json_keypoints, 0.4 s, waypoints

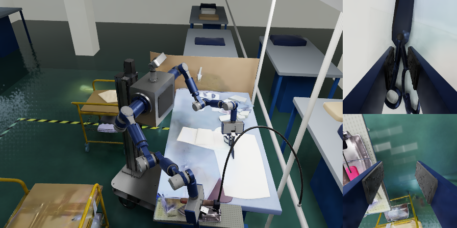R 631 -620 177, 17 2 -98, 12 -99 0, 47. L 593 175 25, 10 -21 -97, -88 -47 1, 19. Base. Head 6 52. Camera 829 -1322 1284, -36 74 -56, 90 44 0
{"right": {"points": [609.6, -623.2, 295.5, 626.3, -586.8, 177.4, 634.7, -653.7, 177.3]}, "left": {"points": [581.1, 201.0, 141.3, 576.3, 166.2, 24.9, 610.7, 184.7, 24.5]}, "base": [0.0, 0.0, 0.000], "head": [0.105, 0.907]}

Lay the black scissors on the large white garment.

{"right": {"points": [609.5, -623.2, 295.5, 626.3, -587.4, 177.4, 634.6, -653.2, 177.3]}, "left": {"points": [581.4, 200.5, 136.3, 585.3, 170.0, 19.9, 602.9, 179.5, 19.7]}, "base": [-0.1, 0.0, 0.001], "head": [0.103, 0.906]}
